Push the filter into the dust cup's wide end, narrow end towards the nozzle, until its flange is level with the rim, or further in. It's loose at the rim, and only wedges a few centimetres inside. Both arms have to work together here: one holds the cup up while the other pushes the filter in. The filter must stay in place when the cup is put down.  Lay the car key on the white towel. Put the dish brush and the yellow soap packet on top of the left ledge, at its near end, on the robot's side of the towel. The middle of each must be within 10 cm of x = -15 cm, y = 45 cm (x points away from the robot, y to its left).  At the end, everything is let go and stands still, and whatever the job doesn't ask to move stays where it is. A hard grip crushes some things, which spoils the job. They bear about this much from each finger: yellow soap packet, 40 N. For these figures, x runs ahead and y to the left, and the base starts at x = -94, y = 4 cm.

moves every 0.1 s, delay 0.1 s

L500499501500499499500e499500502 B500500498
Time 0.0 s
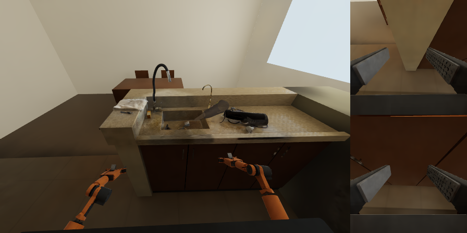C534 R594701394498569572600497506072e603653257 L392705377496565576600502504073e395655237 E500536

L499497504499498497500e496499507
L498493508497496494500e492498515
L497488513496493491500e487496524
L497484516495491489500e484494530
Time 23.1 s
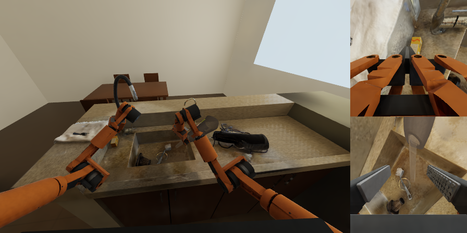C534 R508644392505587549565534432072e550613306 L389638394447581525582541540000e403608315 E500536

L500504500
hold
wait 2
L495506503
L489513506
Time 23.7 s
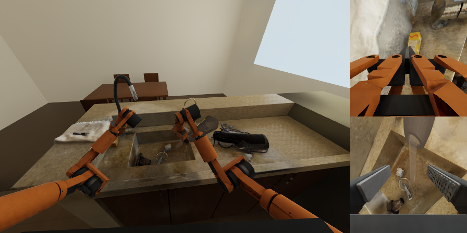C534 R508644392505587549565534432072e550613306 L389641394446580527582542538000e402612313 E500536

L487515507
L487514506
L492511504
L496509502
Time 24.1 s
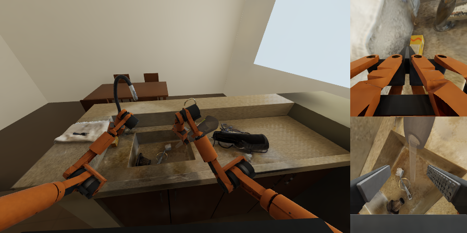C534 R508644392505587549565534432072e550613306 L384646397446580528582542538000e400613312 E500536

L499508500
L500508500
L500508500
L500508500
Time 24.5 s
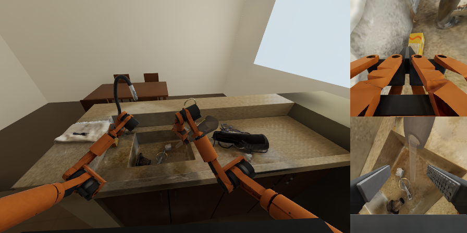C534 R508644392505587549565534432072e550613306 L384649397446580528582542538000e399614311 E500536

L504505497
L507502494
L509501492
L509501492
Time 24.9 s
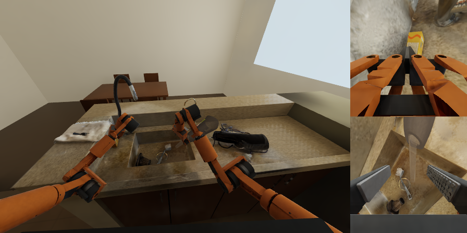C534 R508644392505587549565534432072e550613306 L385650396446579528582542538000e400616310 E500536

L509501492
L509501492
L510501492
L510501492
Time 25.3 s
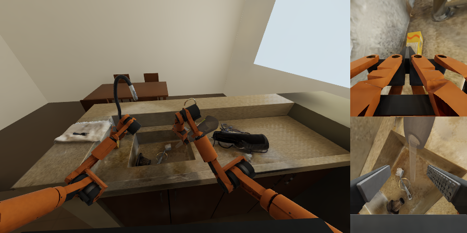C534 R508644392505587549565534432072e550613306 L389650393446579528582542538000e401617309 E500536

L509501492
L509501492
L506494496499500499514
L503488499498501499507
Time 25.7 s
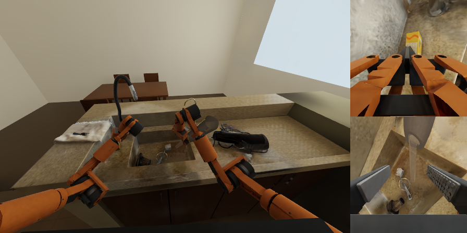C534 R508644392505587549565534432072e550613306 L392650390446580528582542538000e403618308 E500536

L504490503495503498520
L506495504492505496514
L505497503494504497511
L504497503496503498522
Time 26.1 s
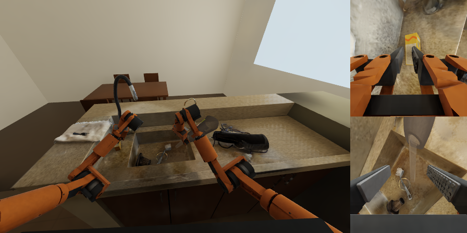C534 R508644392505587549565534432072e550613306 L394648390451584523586542530018e404614311 E500536

L504497503495503498520
L504497503495503498514
L504497502495503498500
L504497502495503497511
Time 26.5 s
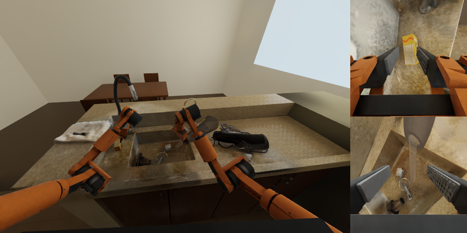C534 R508644392505587549565534432072e550613306 L396647391454587519588541523038e405610314 E500536

L504497503496503497511
L502498502498502499508
hold
hold
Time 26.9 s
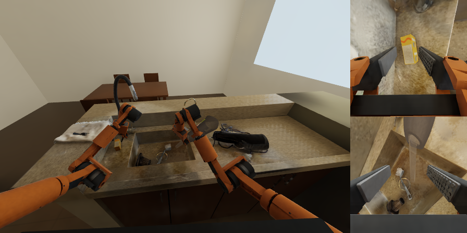C534 R508644392505587549565534432072e550613306 L396646392457589516590540519047e405607316 E500536

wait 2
L499504499502498498500
L499507498504495495500
L499510498505492494507
L497513497506491493507
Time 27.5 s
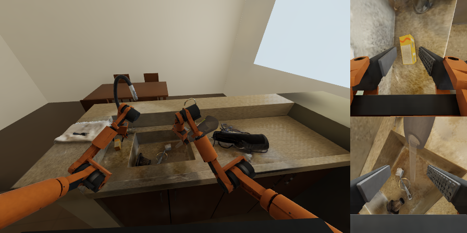C534 R508644392505587549565534432072e550613306 L397647392460590518590535524048e405609315 E500536

L497512498505493495507
L497511499504495497500
L497510501502498498500
L496511502
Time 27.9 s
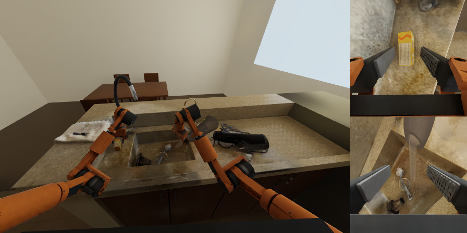C534 R508644392505587549565534432072e550613306 L396652391464591521590527535053e404614311 E500536

L496511502
L496511502
L495510502
L496510502
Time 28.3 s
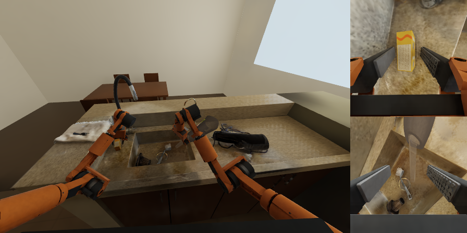C534 R508644392505587549565534432072e550613306 L394656392465591522590526535054e402616310 E500536

L498506501500500500495
L499502500500500500495
L500500500500500500495
L500500500500500500489
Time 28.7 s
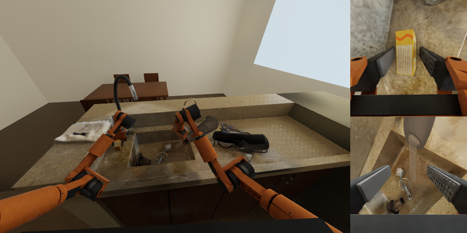C534 R508644392505587549565534432072e550613306 L393658393465591522590527535049e402616310 E500536

L500500500500500500489
L500500500500500500489
L500500500500500500489
L500500500500500500489
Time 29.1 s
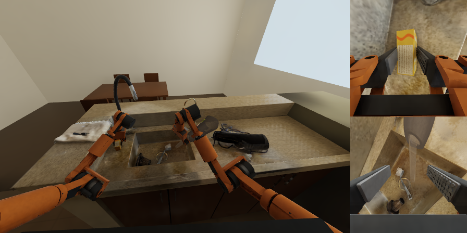C534 R508644392505587549565534432072e550613306 L393658393465591522590527535034e402616310 E500536

L500500500500500500489
L500500500500500500489
L500500500500500500495
L500500500500500500489
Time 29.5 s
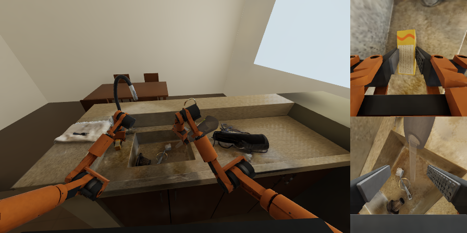C534 R508644392505587549565534432072e550613306 L393658393465591522590526535030e402616310 E500536

L500501500500500500495
L500501500500500500495
L500500500500500500495
L500500500500500500505
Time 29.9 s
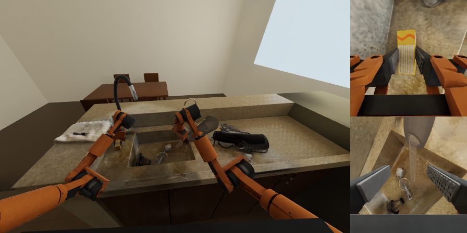C534 R508644392505587549565534432072e550613306 L393658393465591522590526535029e402616310 E500536

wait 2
L503494498
L506487496
L507483496500500500505
L507482497500500500505
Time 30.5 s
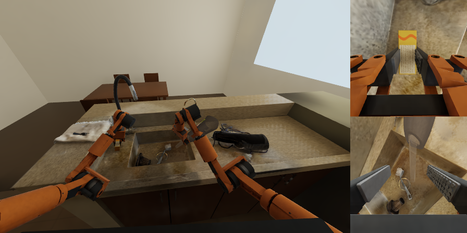C534 R508644392505587549565534432072e550613306 L394656391465591521590527535025e402616310 E500536

L506483497
L506485497
L504491498
L501497500
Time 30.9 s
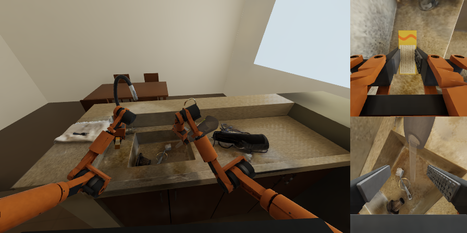C534 R508644392505587549565534432072e550613306 L397650390465591521590527535025e404614311 E500536

hold
hold
L500498498499501499500e498499501
L500493493497503496500e493495503
L500485487494506491500e487490506
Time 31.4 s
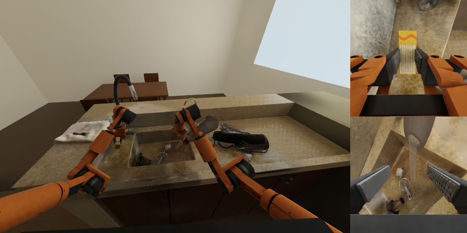C534 R508644392505587549565534432072e550613306 L397649389467592520591526533025e403613312 E500536

L499477482491509488500e482485508
L499468478491513486500e478481510
L499460475492517485500e475479509
L498454472493520486500e475477508
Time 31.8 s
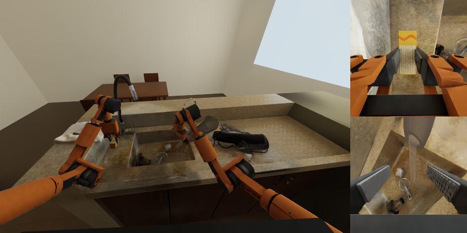C534 R508644392505587549565534432072e550613306 L398638381487598512598511515025e395607315 E500536

L496452471495522487500e475477507
L494454472498522489500e477479505
L493460474500520491500e480482503
L493469480501515494500e485486502
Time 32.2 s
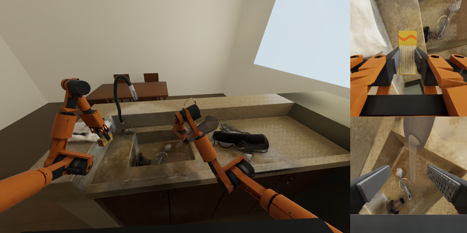C534 R508644392505587549565534432072e550613306 L396620369508599507598493482025e386599317 E500536

L495481488501509497500e491491501
L499492496500504499500e497496501
hold
hold
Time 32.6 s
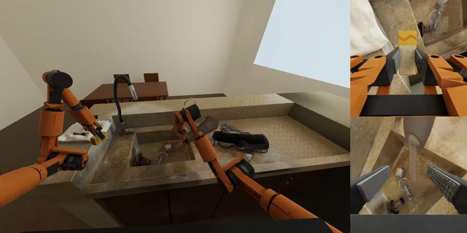C534 R508644392505587549565534432072e550613306 L395613364513599507595490471025e382595317 E500536

hold
hold
L497502498501502499500e496503498
L490505493501507497500e487507493
L481508485502513496500e475511487
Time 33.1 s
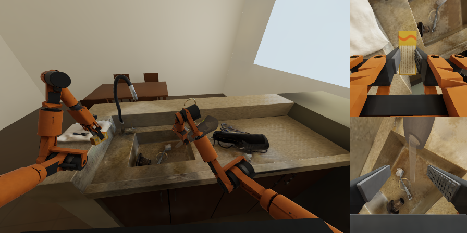C534 R508644392505587549565534432072e550613306 L394613364514599508594489468025e380596316 E500536

L474511478503519494500e465514480
L469510472505524494500e458515473
L465507467507526495500e454514468
L464503463509527496500e454511465
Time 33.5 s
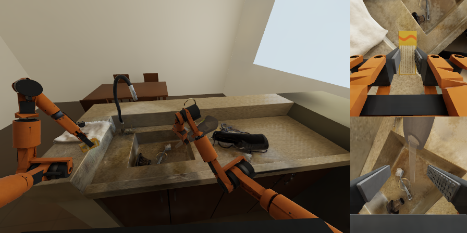C534 R508644392505587549565534432072e550613306 L383616353524597508578485439025e366601307 E500536

L467500462509526497500e456508464
L472497463509525499500e460504465
L477496467509522501500e467501469
L483496475507517501500e476499476
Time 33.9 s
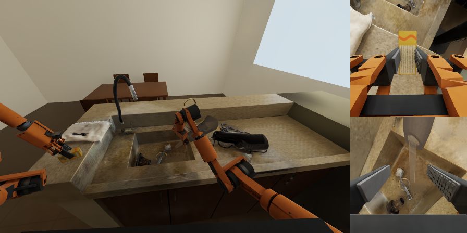C534 R508644392505587549565534432072e550613306 L371616338531595510547494412025e350604293 E500536

L490497484503510501500e486498486
L496499494501503501500e494499495
hold
hold
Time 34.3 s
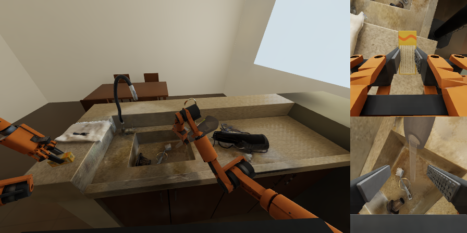C534 R508644392505587549565534432072e550613306 L368615332531595511536499407025e344604287 E500536

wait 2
L500506500
L500513500
L500514499e492506485
L500511500e490503485
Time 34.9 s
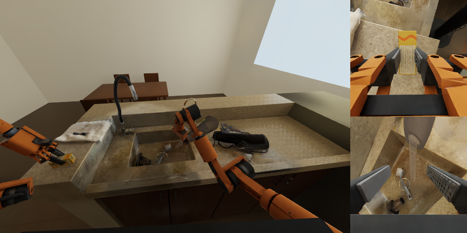C534 R508644392505587549565534432072e550613306 L368618333531595511536500407025e344606285 E500536

L499509499
L500508499
L500505500500500500527
L500502500500500500527
